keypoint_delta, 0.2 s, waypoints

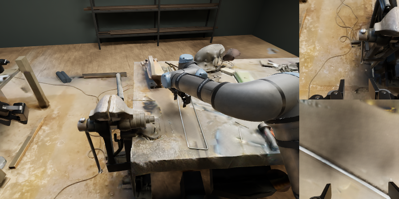R 195 682 820, 0 100 0, -52 0 86, 87. L -366 324 317, -9 87 48, 99 3 14, 40. Camera 712, 0 62 78, 100 0 0

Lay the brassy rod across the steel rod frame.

R473501517493500492507500510 L500500500504500501495500500
